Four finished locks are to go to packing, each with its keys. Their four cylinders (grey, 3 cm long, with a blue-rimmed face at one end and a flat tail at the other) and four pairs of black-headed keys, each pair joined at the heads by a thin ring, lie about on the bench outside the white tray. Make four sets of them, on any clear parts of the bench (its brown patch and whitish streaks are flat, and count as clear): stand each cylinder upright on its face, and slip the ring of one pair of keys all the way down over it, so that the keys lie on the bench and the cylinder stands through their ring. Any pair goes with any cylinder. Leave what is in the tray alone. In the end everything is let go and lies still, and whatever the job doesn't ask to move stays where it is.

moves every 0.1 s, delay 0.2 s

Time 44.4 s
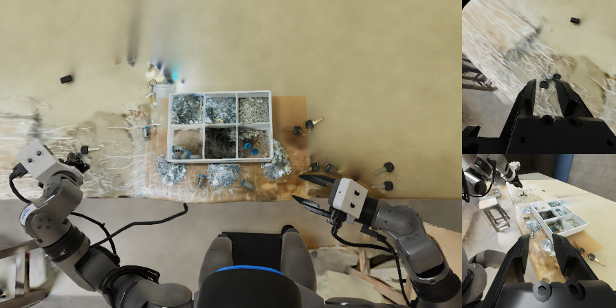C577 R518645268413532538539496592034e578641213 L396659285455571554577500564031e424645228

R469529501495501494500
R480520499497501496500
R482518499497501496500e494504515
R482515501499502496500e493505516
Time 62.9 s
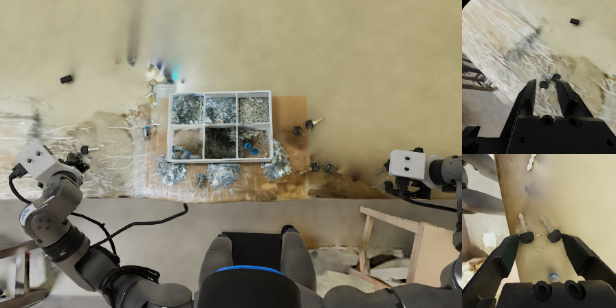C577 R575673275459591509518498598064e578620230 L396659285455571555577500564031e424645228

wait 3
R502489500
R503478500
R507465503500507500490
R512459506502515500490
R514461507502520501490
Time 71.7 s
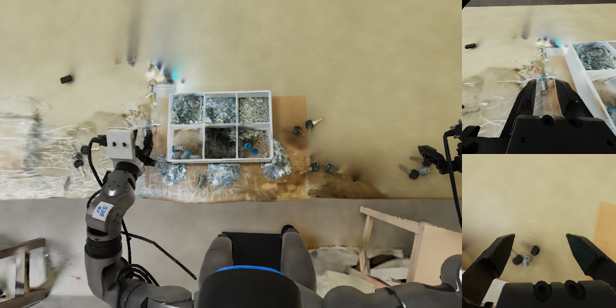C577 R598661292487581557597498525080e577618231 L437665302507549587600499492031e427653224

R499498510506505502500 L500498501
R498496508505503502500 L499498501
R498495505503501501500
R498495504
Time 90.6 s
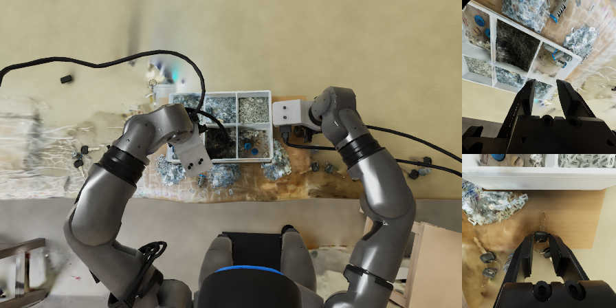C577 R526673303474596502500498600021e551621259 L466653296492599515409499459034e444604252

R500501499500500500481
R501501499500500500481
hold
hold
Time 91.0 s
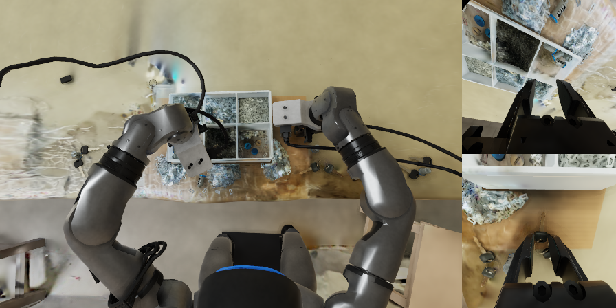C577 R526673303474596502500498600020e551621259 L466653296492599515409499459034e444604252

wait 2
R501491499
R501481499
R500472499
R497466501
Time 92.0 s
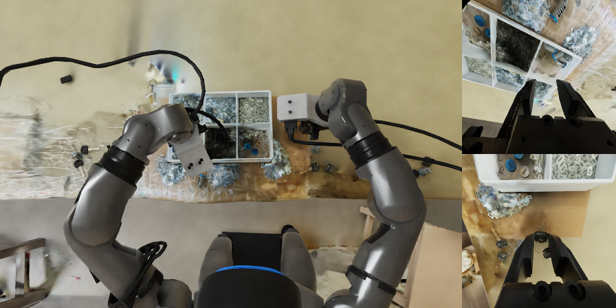C577 R528663302475597501502499600020e553616258 L466653296492599515409499459034e444604252

R497493488502505500490
R495497490501504502490
R497499492501504503490
R498499492501504503490
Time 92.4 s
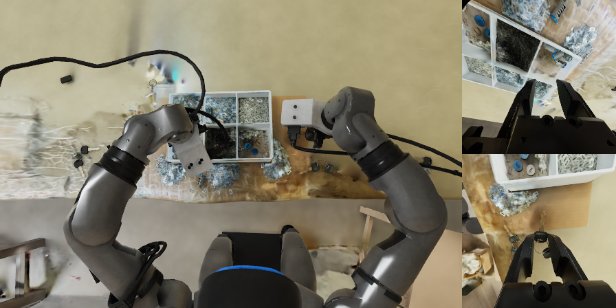C577 R530660297478597503511499599020e557613255 L466653296492599515409499459034e444604252

R497499493501502502490e506495495
R496498495501502502490
R497500497
R497501499
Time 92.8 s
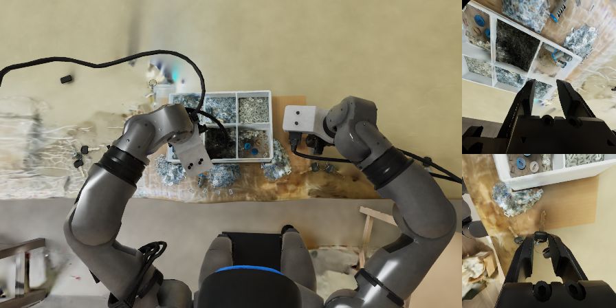C577 R531662294476597504517500599020e560613253 L466653296492599515409499459034e444604252

R497503500
R497502500
R496499502
R496496502
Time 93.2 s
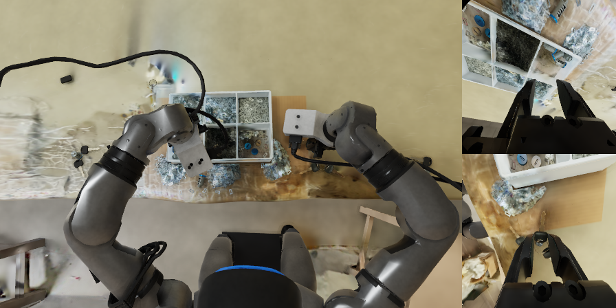C577 R531664292476597504518500598020e561613252 L466653296492599515409499459034e444604252

R496496502
R496496502
R496496502
R496496502
R497496502
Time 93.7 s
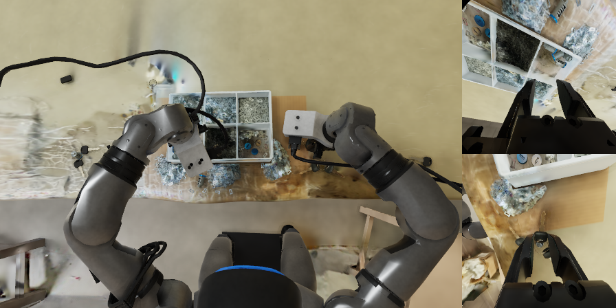C577 R531664292476597504518500598020e561613252 L466653296492599515409499459034e444604252

R498497502
R498498501
hold
hold
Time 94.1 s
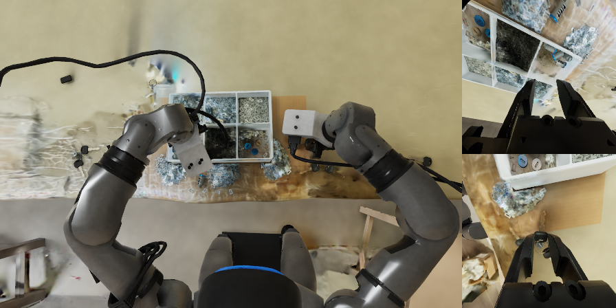C577 R530664293475597505517499599020e561613252 L466653296492599515409499459034e444604252

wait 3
R503501499
R505503498
R506503497
R504503498
R502503498
R501506498
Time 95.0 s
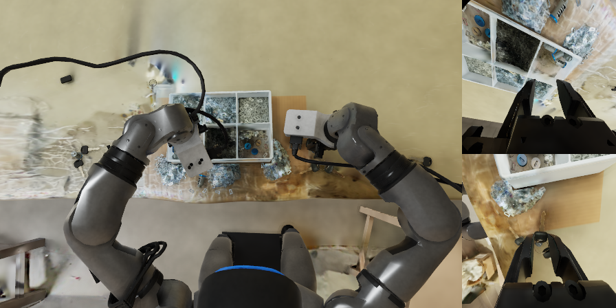C577 R531663293475597506517498598020e562613252 L466653296492599515409499459034e444604252

R501508498
R501509498
R501508498
R500506498
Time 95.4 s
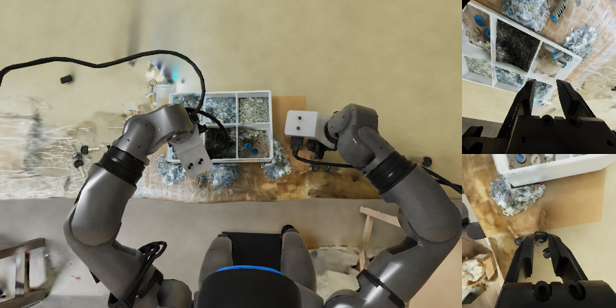C577 R532665293475597506518498598020e562613252 L466653296492599515409499459034e444604252

R500504498
R500503498
R500503498
R500503498
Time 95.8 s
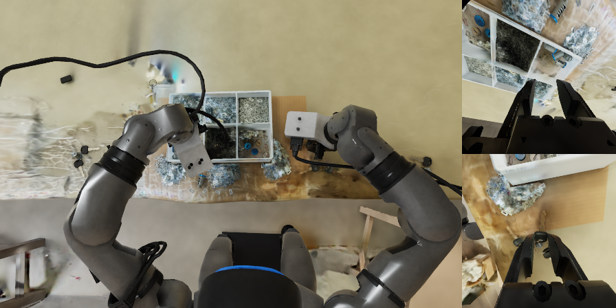C577 R532666293475597506518498598020e562614252 L466653296492599515409499459034e444604252

R500503498
R500502499
hold
hold
hold
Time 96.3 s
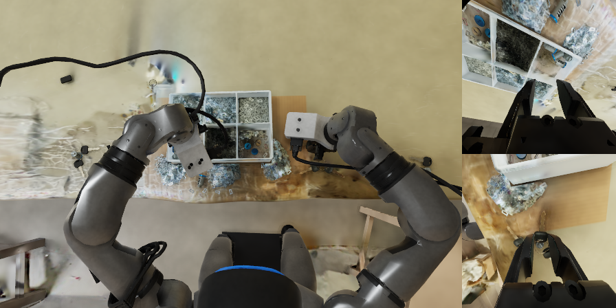C577 R532666292475597505517499598020e562614252 L466653296492599515409499459034e444604252

hold
R500501500
R500502499
R500503499
R500503500
R501503501
R500503501
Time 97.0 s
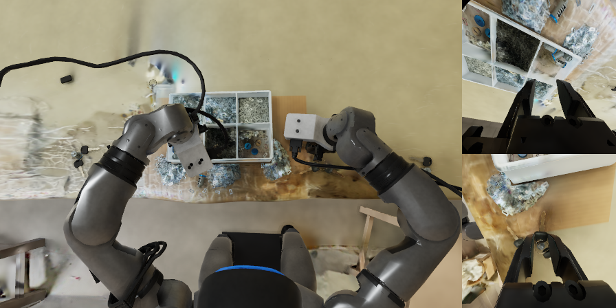C577 R531667292475597505517499599020e562615252 L466653296492599515409499459034e444604252

R500504500
R500504501
R500505502
R500506503
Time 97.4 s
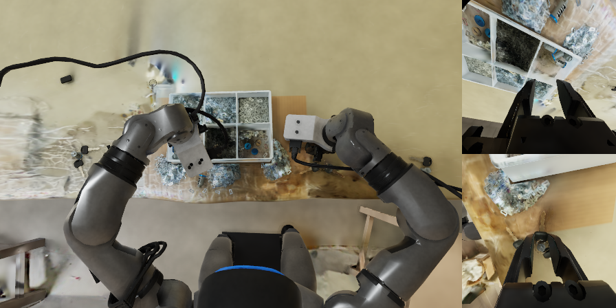C577 R531669292475597505517499599020e562615252 L466653296492599515409499459034e444604252

R501505503
R501504504
R501505504
R501506504
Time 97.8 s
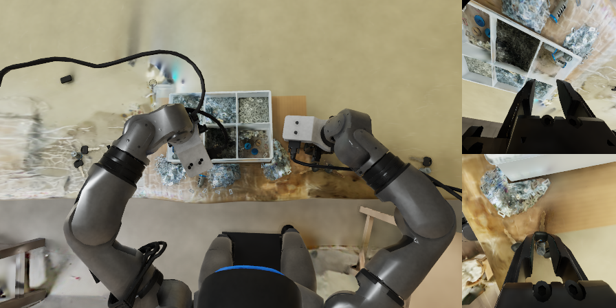C577 R531670292475597504516500599020e562617252 L466653296492599515409499459034e444604252

R502506503
R503506502
R503506502
R503504502
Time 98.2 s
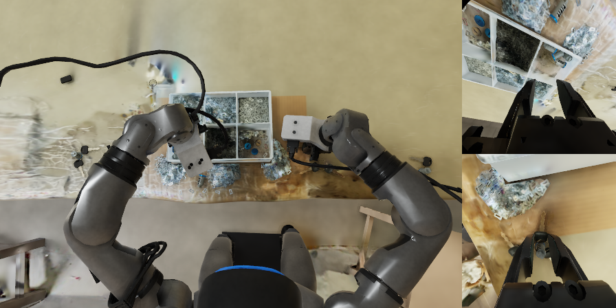C577 R530672293474596504517500599020e561618253 L466653296492599515409499459034e444604252

R500500500500500500490
hold
hold
hold
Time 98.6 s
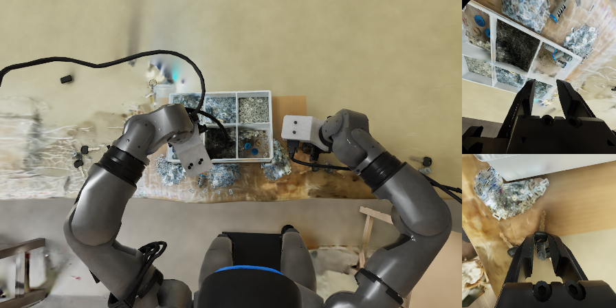C577 R530673293474596505517500599020e561618253 L466653296492599515409499459034e443604251

R501500501500500500517 L502498491503507501500
R501500501500500500517 L504495481507513503500
R500499500500500500513 L506496474510518504500
R501497501 L507500472510519504500
R502485500 L507506472510520504500
R503472501 L508510472510520503500
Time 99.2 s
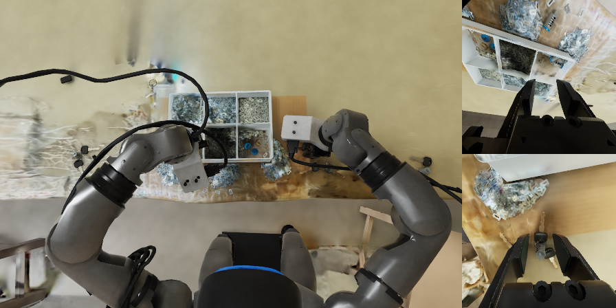C577 R530673293474596505516500599036e561617253 L467650289493596525404500473034e438602245

R504464501 L509519473510520502500
R504465500 L508525474511519502500
R516473501501508501500 L507531477510517501500
R526480502501515504500 L506534478509516501500
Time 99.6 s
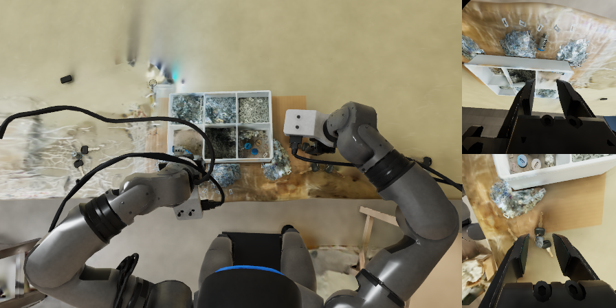C577 R530663293473596505516500599036e562614252 L469654280499592539400500495034e431604238

R532484501502519506500 L504523486505510501500
R531486501502518507500 L503511493503505501500
R534489501502519507500 L501504497
R534490502502519507500 L500504497
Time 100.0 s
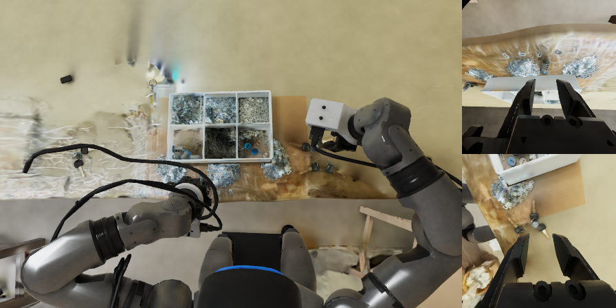C577 R540656293471595511533499594036e566610247 L470662274505588548401500511034e427608235

R535491503503520507500 L499505497
R536491503504520507500 L499505497
R537491503505520507500 L499504498
R536490503505520506500 L500502499
